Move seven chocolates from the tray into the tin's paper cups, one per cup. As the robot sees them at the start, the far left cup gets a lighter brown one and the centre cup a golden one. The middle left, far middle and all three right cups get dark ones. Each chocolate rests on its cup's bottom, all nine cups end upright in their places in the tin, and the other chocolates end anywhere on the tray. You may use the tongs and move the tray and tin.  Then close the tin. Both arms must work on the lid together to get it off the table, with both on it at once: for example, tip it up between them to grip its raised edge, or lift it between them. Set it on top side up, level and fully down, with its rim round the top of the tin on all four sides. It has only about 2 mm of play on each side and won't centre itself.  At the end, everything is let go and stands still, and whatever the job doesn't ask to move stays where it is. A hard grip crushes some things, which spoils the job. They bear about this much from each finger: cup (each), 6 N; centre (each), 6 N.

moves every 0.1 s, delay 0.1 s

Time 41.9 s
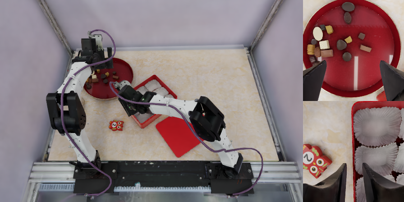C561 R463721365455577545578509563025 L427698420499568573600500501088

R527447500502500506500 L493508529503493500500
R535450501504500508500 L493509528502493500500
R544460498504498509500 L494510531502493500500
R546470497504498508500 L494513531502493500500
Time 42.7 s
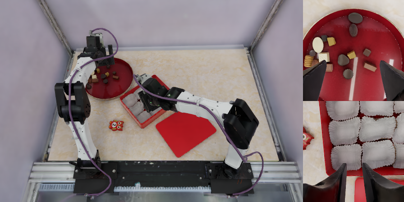C561 R487708364454575548579511560025 L424707432491569572599500512088

R528482497504497507513 L495515519499494500493
R539485495503498505510 L494518522498494500495
R530483497503498505500 L495518516497495500500
R528482497504498505513 L495522512495494500492
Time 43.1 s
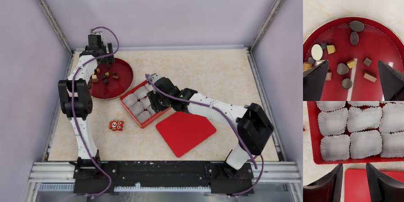C561 R498706364453573549580513559038 L423710437489569572599500515082

R530487493503497504513 L495522512495494500492
R541494490501497502509 L494523515495493500493
R531492493502497502500 L495520512495494500500
R531491492501497502513 L495523510495495500491
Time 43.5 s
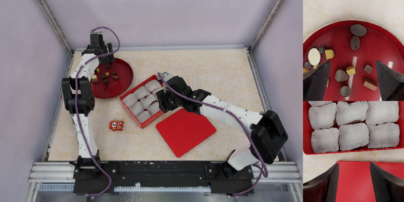C561 R508703364452572551581513557050 L422714441486571569598501519075

R533496487500496501513 L495524511496495500491
R542501483498496499510 L495525515497494500494
R534501486498497499500 L496521512498495500500
R533498486498497500513 L496523511498495500500
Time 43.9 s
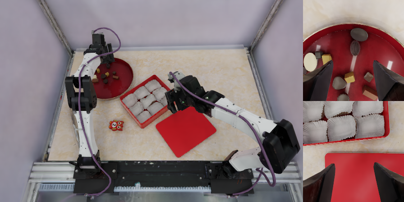C561 R519702363453571552582513556063 L421719444484573567598501522066

R533500485498496500513 L495524510498495500500
R543503482497496500509 L495524515500495501500
R547500483498497501514 L496527516501496500500
R542497484499496502514 L497526514501497500500
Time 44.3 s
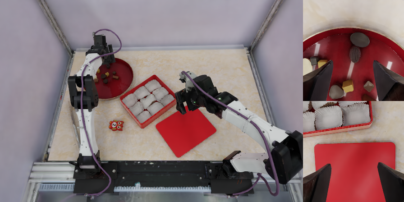C561 R531701362454572552583513554077 L421725447483574565597501524066

R535498484499495502510 L498521515503497500500
R527501484498494501500 L498515516504498500500
R520503487498494501500 L499511514505499500500
R515504490498494501500 L499509512504499500500
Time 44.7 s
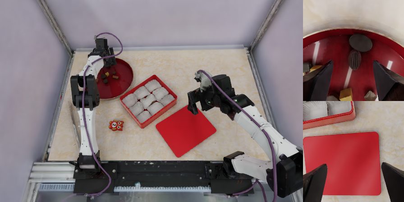C561 R544698361455571554584514552088 L421731448483574565597501525066

R511504492499495501500 L501510509
R508503493500495501500 L501513506501500500500
R506502493500496502500 L501516504
R506501493500496502500 L500519502
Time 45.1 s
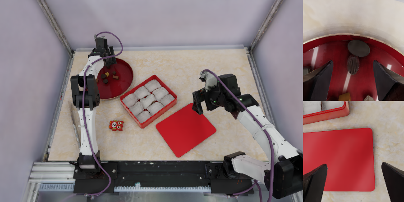C561 R548699361456572554584514552088 L421730450483572567597500525066

R506501493500497502500 L501521501498501500500
R505501493500497502500 L501522500
R503501493500496502500 L501522500
R501501493500496502500 L501522500
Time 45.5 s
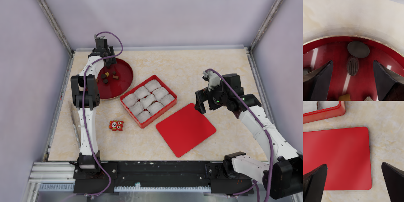C561 R551698362456572554585513551088 L421730451483571568597500525066

R498501493500496502500 L501521500
R496501492500496502500 L501520500
R496501493500496502500 L501519500
R496501493500496502500 L501519500
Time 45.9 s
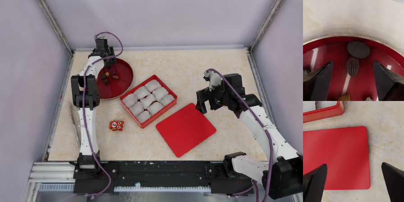C561 R552698362456572554585513551088 L421731451483571568597500525066

R496501492500496502500 L501518499
R497501493500497502500 L501511499
R498501495 L500506499
R499501498 L500506498
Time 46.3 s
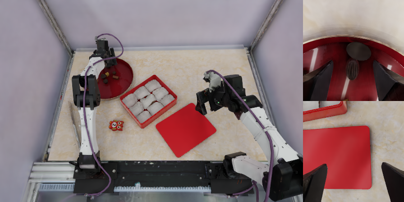C561 R551698360454571553584514553088 L421734451483572567597500525066

L500506498
L501506498
L500506498
L500506498
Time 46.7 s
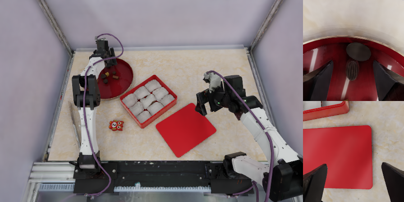C561 R551698360453571553583515554088 L421734451483572568597500525066

L500506497
L500506497
L501506493498500499478
L502506489498500499478
L503506489498500499460
L503506487496501499469
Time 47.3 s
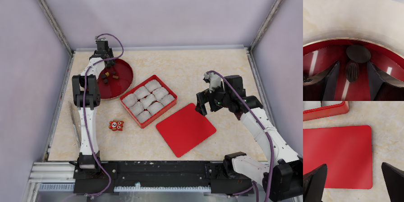C561 R551698360453571553583515554088 L421734452482570569597500525042

L503506487495501499476
L503506486494500499493
L503506486494500499495
L503506486494500499495
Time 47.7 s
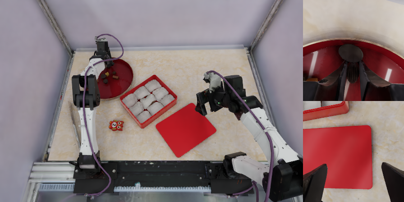C561 R551698360453571553583515554088 L421734452482569570597500525020

L503506486494500499495
L502489485494500499505
L502472483494500499500
L502449483495500499500
L502426483495500499500
L502427487
L501429496504500499500
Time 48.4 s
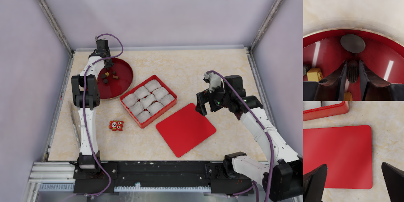C561 R551699360453571553583515554088 L421732448483575564597502524020

L509422494506502498500
L509430495506502498500
L508429500509501499500
L515412501511502498500
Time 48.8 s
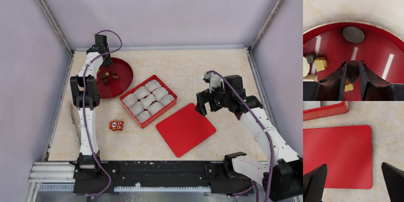C561 R551699360453571553583515554088 L422726445484579560597502523020

L513418500511502499500
L512420502512502499500
L521432495511504497500
L531440487509506495500
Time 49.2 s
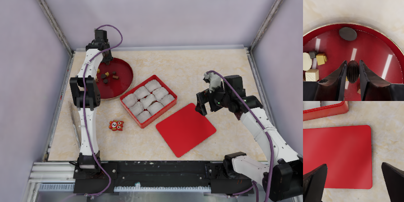C561 R551699360453571553583515554088 L425718445486578561598501521020

L540440482510508494500
L548438482512509493500
L537438492514507494500
L536438496516506493500
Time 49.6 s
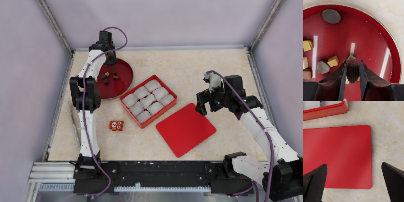C561 R551699360453571553583515554088 L435717438494581559599498513020

L535441496516505493500
L528446495514503494500
L533445492514504493500
L539445490514506493500
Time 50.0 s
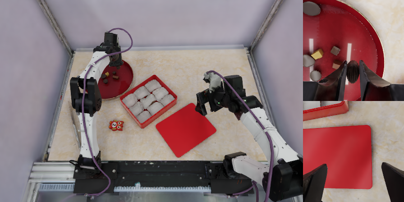C561 R551699360453571553583515554088 L444715434500579561600495507020

L542447484512507492500
L535446489513505493500
L536447489513505492500
L536449487512505492500
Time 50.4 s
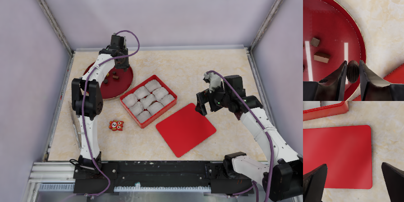C561 R551699360453571553583515554088 L455713429507579561600492499020

L539451483511506492500
L534450488511505493500
L536451486511506492500
L536451485511506492500
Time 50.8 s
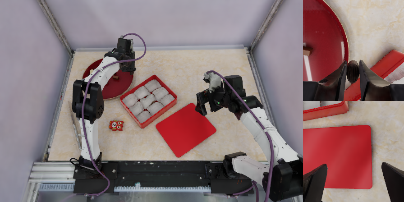C561 R551699360453571553583515554088 L465713423513579560599489492020

L539453480510506492500
L534452486510505492500
L536452486510506491500
L536453485510506491500
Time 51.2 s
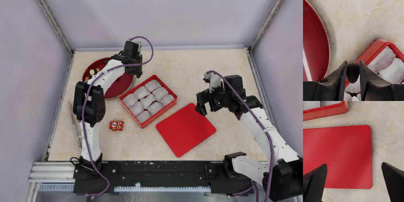C561 R551699360453571553583515554088 L475712416520579558598486485020

L539455480509506491500
L534455484509505491500
L537454483509506490500
L536454483509506490500
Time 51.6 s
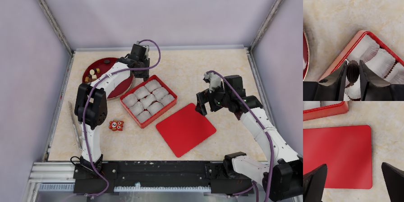C561 R551699360453571553583515554088 L485712410526579555596484478020

L539455480509506490500
L534454484509505490500
L536461484508505490500
L534467485508505490500
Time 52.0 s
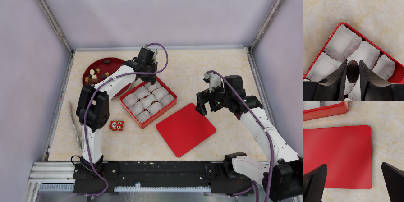C561 R551699360453571553583515554088 L495711404532579553594481471020

L533472485507505490500
L530471487507504491500
L521473495508502492500
L511477502508500494500
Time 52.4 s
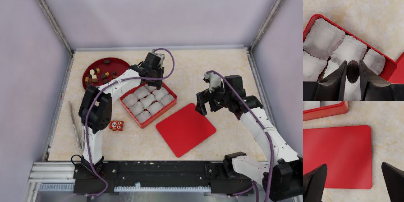C561 R551699360453571553583515554088 L503714398537579550592479466020

L504483504507499495500
L503483505507498496500
L503482507507498496500
L503482507507498496500
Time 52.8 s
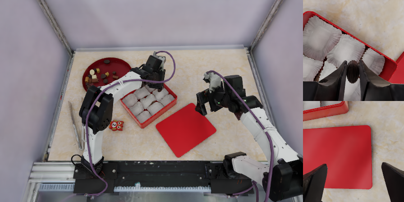C561 R551699360453571553583515554088 L503717397537579549591479465020

L504483507507499497500
L503486506506499497500
L503487507506498498500
L503488507506498498500
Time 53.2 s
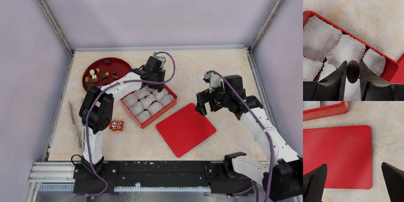C561 R551699360453571553583515554088 L504718397537579550591479465020

L503487506506498498500
L503484506506498498500
L503482506506499497500
L504480507506499497500
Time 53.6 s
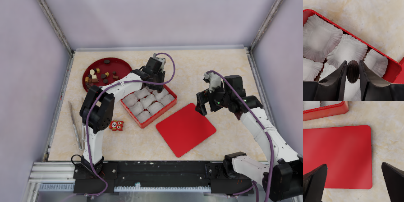C561 R551699360453571553583515554088 L503720397536579549592479466020

L504480507506499497500
L503481506506499497500
L503482505505499498500
L502484503504499498500
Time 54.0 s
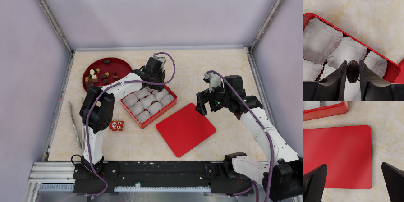C561 R551699360453571553583515554088 L504719398537578551592479466020

L501485501503499498500
L501485501503500498500
L500488501
L500494501
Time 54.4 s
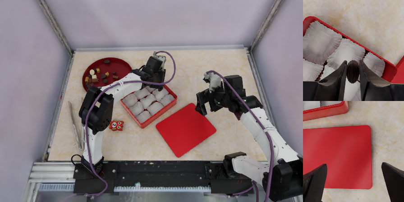C561 R551699360453571553583515554088 L504716399537576554591479465020

hold
L499505499
L499506499
L499506499
L499505499
L499505499
L499505499
L499505499
L499505499
L499505499
L499505499
L499505499
L499505499
L498516500
L497527501500499500500
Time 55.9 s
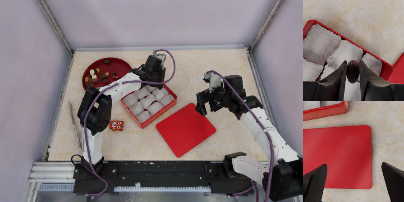C561 R551699360453571553583515554088 L504714399538574555591479465020

L498526502
L500525503
L502518507503500498500
L503514508504500497500
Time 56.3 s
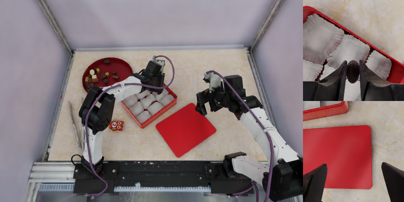C561 R551699360453571553583515554088 L503723397537577552592480465020

L503513508503500498500
L502509508503500498500
L502507507
L502506505
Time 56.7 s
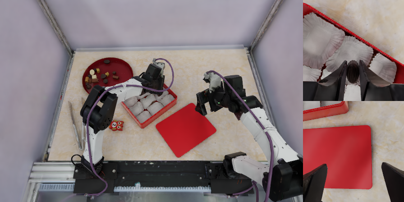C561 R551699360453571553583515554088 L503727397537576553592480465020

L501507504
L501508504501500499500
L502509504
L502509504
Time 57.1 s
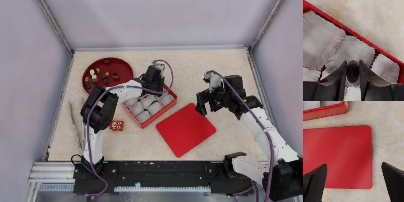C561 R551699360453571553583515554088 L503730397537576553592480465020

L502506504
L502503503
L502500504
L502500504
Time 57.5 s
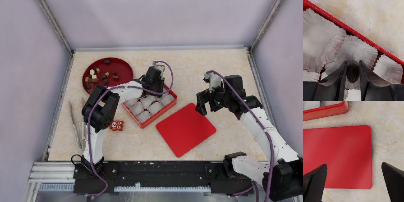C561 R551699360453571553583515554088 L503731396537576553592480465020

L502500504
L502500504
L502500503
L501501502
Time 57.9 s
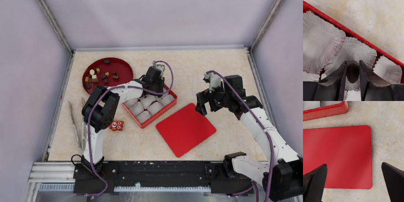C561 R551699360453571553583515554088 L503731397538575554591479465020

hold
hold
hold
hold
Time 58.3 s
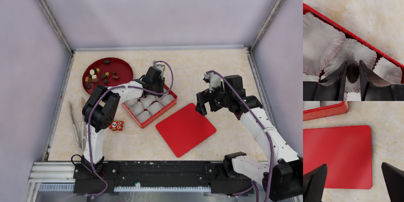C561 R551699360453571553583515554088 L504731397538575554591479465020

hold
L499500500500500500514
L499500500500500500507
L500500500500500500505
hold
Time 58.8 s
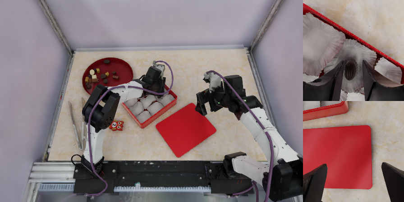C561 R551699360453571553583515554088 L504731398538575554591479465029

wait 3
L499483499
L498465498
L493443500501501500500
L489420504502503499500
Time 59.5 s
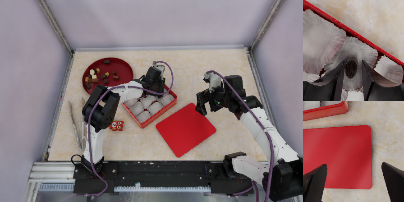C561 R551699360453571553583515554088 L503732396537577552592480465028

L491422507505503498500
L480432511505506499500
L470454509503508501500
L462468508500511503500
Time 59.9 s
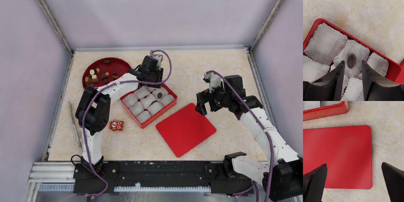C561 R551699360453571553583515554088 L500715400539574554591479463028

L457477511500511504500
L459478513502512503500
L462482514503513503500
L474484508503512502500
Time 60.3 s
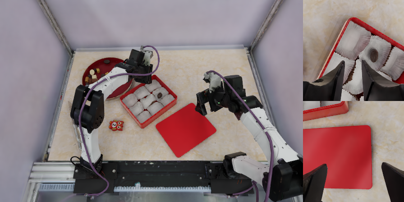C561 R551699360453571553583515554088 L485714405539577550589481459028

L475488510503512502500
L474493511502513503500
L468498514500513503500
L474500512500511503500
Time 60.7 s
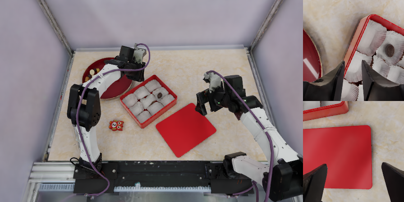C561 R551699360453571553583515554088 L476713409541578548586484452028

L471500511499511503510
L472497509500512503510
L468493513501513502508
L472492511502511502500
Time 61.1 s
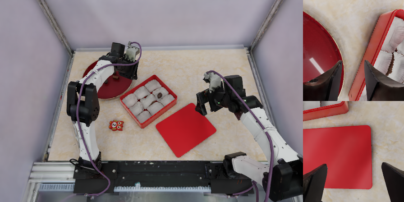C561 R551699360453571553583515554088 L465715414542579545584486447037

L470493510501511502507
L471495509500512502507
L468494512500513502505
L473495508500511501500
